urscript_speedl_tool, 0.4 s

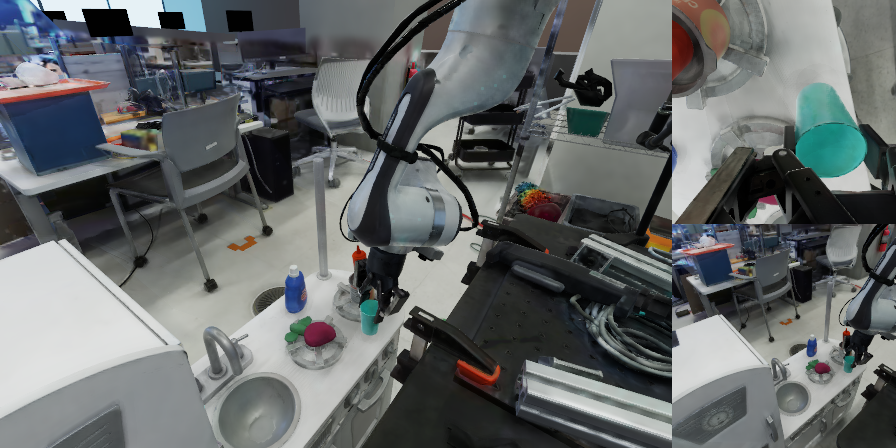R 76 546 540, -18 98 -11, 57 1 -82, 49. Camera 642, 0 52 86, 100 0 0

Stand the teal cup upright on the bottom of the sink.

speedl(in_tool([-0.167, 0.014, 0.038, 0.05, 0.00, 0.24]), a=5)
rq_move(231)
